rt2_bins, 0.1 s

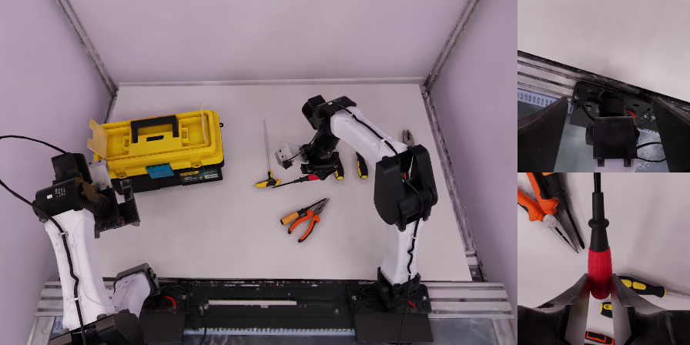R 324 -146 101, -14 23 -96, 96 27 -8, 22. L 131 360 196, 32 10 -94, 31 -95 0, 88. Camera -172 -7 975, 50 3 -87, 1 -100 -3

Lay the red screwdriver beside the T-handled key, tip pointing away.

0 133 133 127 123 127 95 255 128 128 128 128 128 128 1
